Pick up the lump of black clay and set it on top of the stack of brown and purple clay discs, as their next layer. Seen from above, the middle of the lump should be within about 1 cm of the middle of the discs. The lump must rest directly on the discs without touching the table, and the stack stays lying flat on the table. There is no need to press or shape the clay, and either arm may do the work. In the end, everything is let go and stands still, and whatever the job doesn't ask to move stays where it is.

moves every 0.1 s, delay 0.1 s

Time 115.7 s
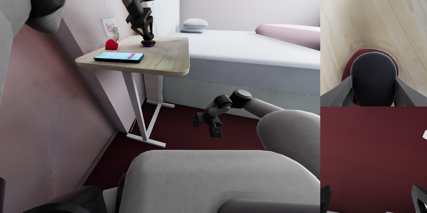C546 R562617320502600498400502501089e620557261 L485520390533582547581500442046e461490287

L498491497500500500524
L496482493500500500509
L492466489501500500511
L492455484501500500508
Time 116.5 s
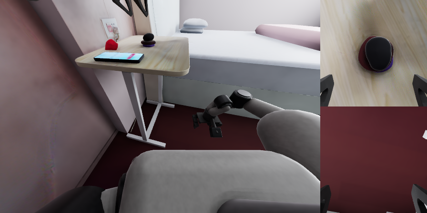C546 R562617320502600498400502501089e620557261 L477499383532582548581502442089e467484281

L507501500
L504502500
L502500500
hold
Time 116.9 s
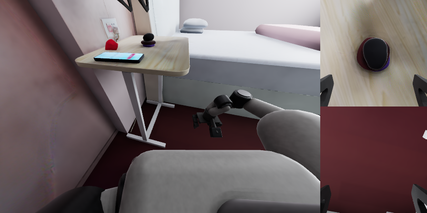C546 R562617320502600498400502501089e620557261 L479498382533582547581502441089e469483281

hold
L502501500
hold
hold
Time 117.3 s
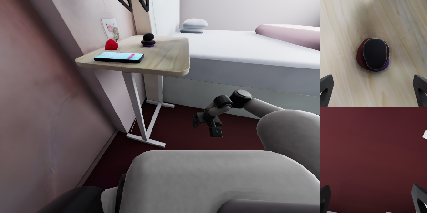C546 R562617320502600498400502501089e620557261 L479498382533582547581501441089e469483281

hold
hold
hold
hold
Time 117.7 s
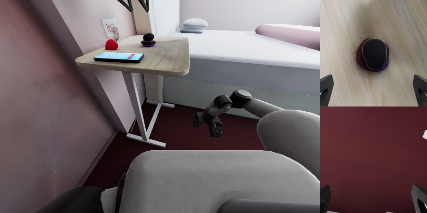C546 R562617320502600498400502501089e620557261 L479498382533582547581501441089e469483281

hold
hold
hold
hold
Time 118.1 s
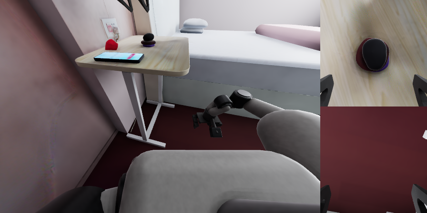C546 R562617320502600498400502501089e620557261 L479498382533582547581501441089e469483281

done
